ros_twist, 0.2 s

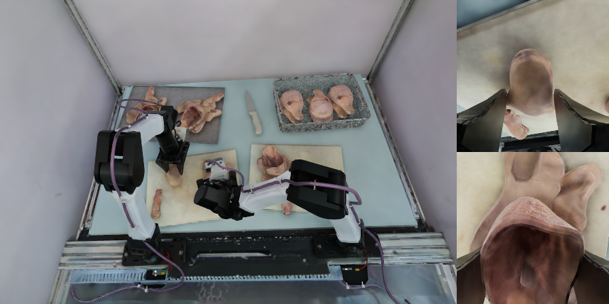R 213 101 28, 79 24 -56, 26 -96 -4, 76. L 295 259 33, -3 -5 -100, -23 -97 6, 49. Camera -200 16 931, 53 4 -85, -2 -100 -6

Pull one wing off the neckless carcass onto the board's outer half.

right_twist: {linear: {x: 0.000, y: 0.000, z: 0.000}, angular: {x: 0.00, y: 0.02, z: 0.00}}
right_gripper: {position: 0.054}
left_twist: {linear: {x: -0.001, y: 0.001, z: 0.002}, angular: {x: 0.00, y: -0.01, z: -0.02}}
left_gripper: {position: 0.029}
